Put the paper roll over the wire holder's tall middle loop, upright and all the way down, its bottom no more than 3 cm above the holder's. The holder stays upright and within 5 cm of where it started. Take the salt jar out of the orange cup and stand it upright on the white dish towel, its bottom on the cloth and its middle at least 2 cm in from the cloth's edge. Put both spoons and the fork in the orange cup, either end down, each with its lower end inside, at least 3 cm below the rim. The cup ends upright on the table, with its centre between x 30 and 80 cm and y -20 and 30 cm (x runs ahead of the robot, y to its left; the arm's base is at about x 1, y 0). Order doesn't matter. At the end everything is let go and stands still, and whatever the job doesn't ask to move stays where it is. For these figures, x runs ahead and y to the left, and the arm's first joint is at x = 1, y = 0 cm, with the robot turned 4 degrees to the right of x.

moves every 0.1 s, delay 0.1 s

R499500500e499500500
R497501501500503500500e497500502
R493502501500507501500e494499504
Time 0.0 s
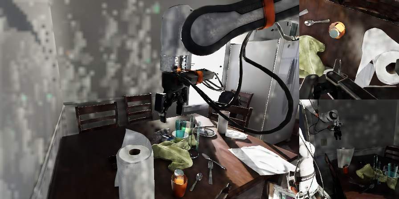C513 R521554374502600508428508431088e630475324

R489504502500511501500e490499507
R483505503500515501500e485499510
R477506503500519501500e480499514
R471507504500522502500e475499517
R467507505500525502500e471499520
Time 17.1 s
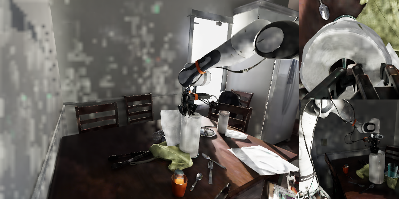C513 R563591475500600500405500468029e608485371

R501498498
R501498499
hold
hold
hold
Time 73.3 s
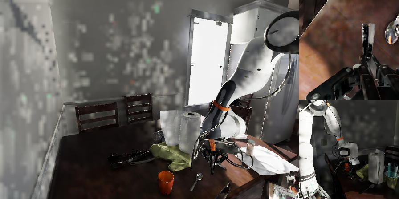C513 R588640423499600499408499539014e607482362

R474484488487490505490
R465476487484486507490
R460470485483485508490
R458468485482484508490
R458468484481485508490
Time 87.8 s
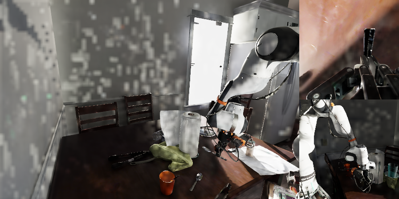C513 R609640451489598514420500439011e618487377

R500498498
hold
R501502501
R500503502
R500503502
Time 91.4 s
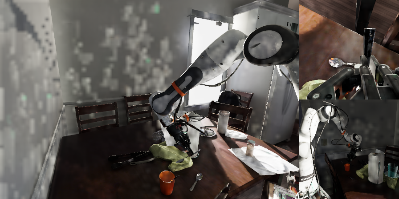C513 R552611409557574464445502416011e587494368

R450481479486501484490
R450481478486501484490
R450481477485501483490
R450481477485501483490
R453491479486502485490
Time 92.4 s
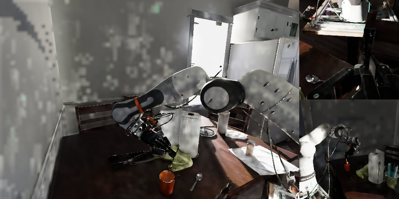C513 R531608396580538453448503414011e562530376

R485528497497503502490
R485526497497503502490e497535509
R486518497497503503490e498528508
R487517497498503503490
R489516499498503502490
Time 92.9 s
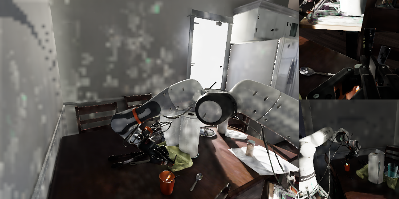C513 R529618396580536452447502415011e560541378

R489513499498502502490
R490513498498502503490
R491511498498502502490
R491509498498502502490
R491509498498502503490
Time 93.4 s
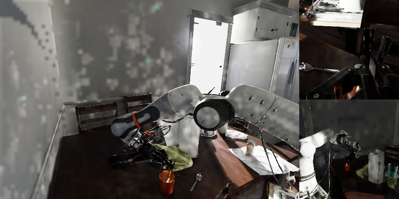C513 R529623397579536451447502415011e560546378

R491509498498502503490
R492509497498502503490
R491507497499501503490
R491505497499501503490
R491503498499501503490
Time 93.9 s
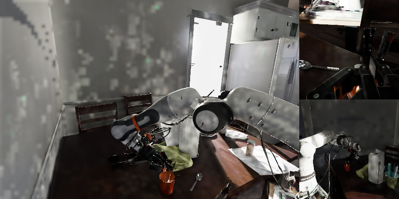C513 R529625396579536451447502415011e560548378

R491502498499501503490
R491502498499501503490
R491502498499501503490
R493502498499502502490
R495501499
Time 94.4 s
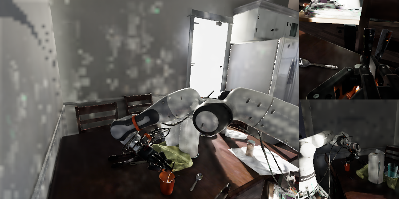C513 R527625396579537451447501415011e559549379

R498501500
hold
R500498498
R500497497
R500497497
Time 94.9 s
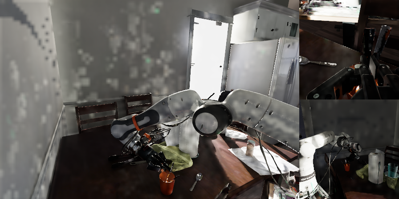C513 R527626397578538450446500416011e560551379

R500498497
R500498498
R500499498
hold
hold
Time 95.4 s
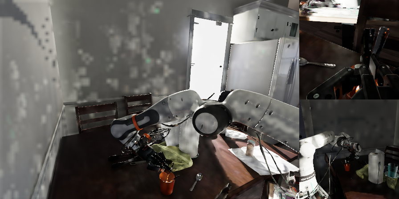C513 R526626396578537449445500416011e560551379

hold
hold
R501499500500499500520
R501498500500499500520
R501498500500499500520
R501498500500499500512
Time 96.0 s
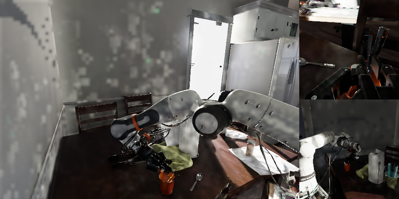C513 R526626396578537449445500416028e560550379

R500483503500499501500
R498469505501498501500
R502467510503491506500
R507470515506485510500
R514483518507479513506
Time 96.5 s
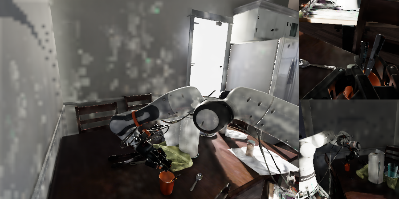C513 R525619398578542453448500414031e560543378

R521493517507475515506
R526500515506474515505
R530504513505473515500
R532504513503473515500
R532504513503473516500
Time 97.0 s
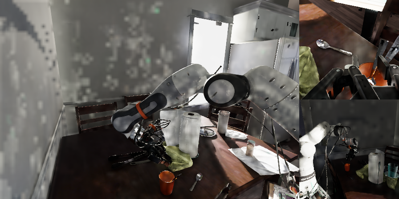C513 R528619405577560478473501404038e566520372

R531504513502473517500
R530503513501472518500
R531503513499472518500
R531503513499472518500
R533505510498473517500
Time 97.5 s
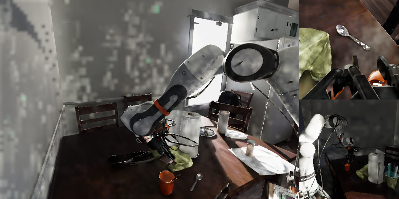C513 R537623412564577502504500400038e579500366

R534506508497473517500
R533507501497472516500
R532507496496471516500
R529506491496471515500
R527506488495470515500
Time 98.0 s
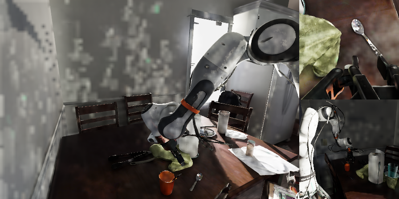C513 R547628413546588514531499405038e592488361

R525505487494470515500
R523505487494470514500
R523505487493470514500
R521505487493469513500
R519508489493471512500
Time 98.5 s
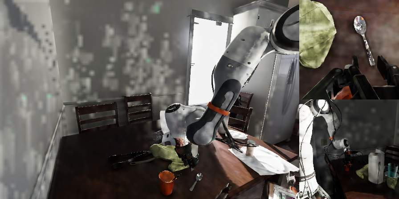C513 R555632409525595516559498419038e602482357

R516510491494475510500
R512511492495478508500
R507508495497484506500
R502507497499488504500
R499507499500490503500
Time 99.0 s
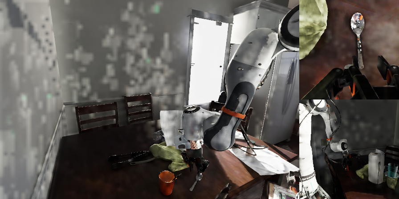C513 R560636407516598513570498429038e606480357

R497508499500491503500
R497511499500492502500
R497513500499492502500
R497514500499493502500
R496513500499494502500
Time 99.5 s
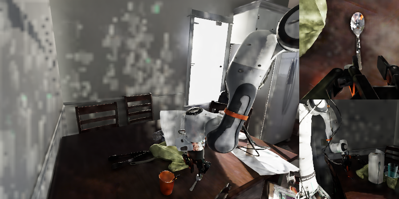C513 R561638407515598514573498432038e605481358

R495510500500494502500
R494508500500494502500
R493506501500495502500
R493505501500495502500
R493504501500495502500
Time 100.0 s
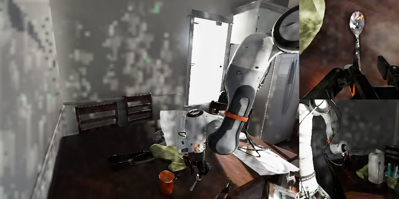C513 R561639407515598514574498433038e604482359

R493504501500495502500
R495504501500496502500
R496503501
R498502501
hold
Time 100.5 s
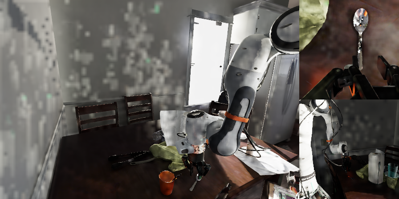C513 R560640406512598514576500435038e604482360

hold
R499499501
hold
hold
hold
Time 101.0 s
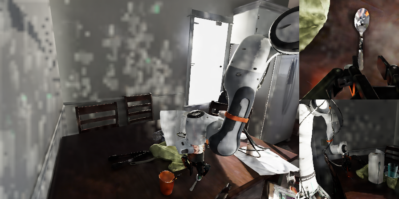C513 R560640407512598514577500436038e603483362

hold
R500509501
R500518502
R499528503
R499534503
R498532502500503500500
R497528501500503500500
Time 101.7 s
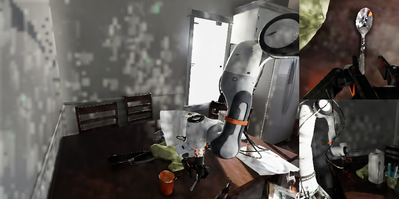C513 R561648408512598514578499437038e600486366

R496521501501503500500
R495517501
R496512501
R496508501
R497506500
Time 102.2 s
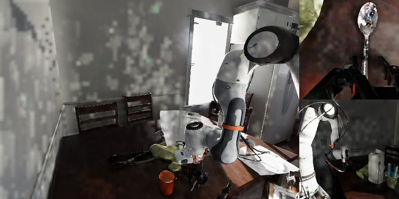C513 R560654408512598514577499437038e595491371

R497504500
R498503500501502500462
R498502500501502500462
R498501500501502500465
R499502499501502500474
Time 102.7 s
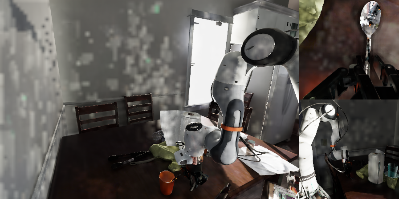C513 R560655408512598514577499437013e594491371

R500502498501502500483
R500502498500502500490
R500492498500502500490
R500483498500501500490
R500469498
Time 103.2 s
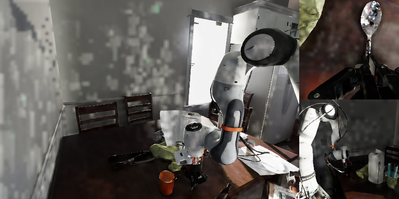C513 R560655408512598515577500436010e594490370

R501454498
R504451498
R509452497
R512464495
R513476493
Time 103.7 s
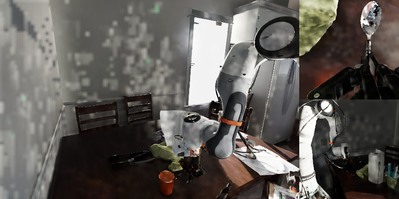C513 R557644409511598515576501435010e599486366

R513485493
R511490493
R510491495
R509491496
R507491497
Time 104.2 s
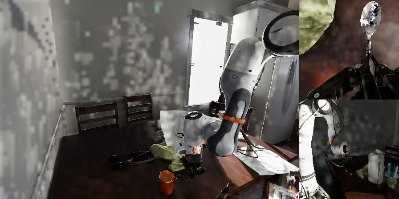C513 R559642408512598514576500435010e603483362

R505492498
R503495498
R501498499
hold
R499502500
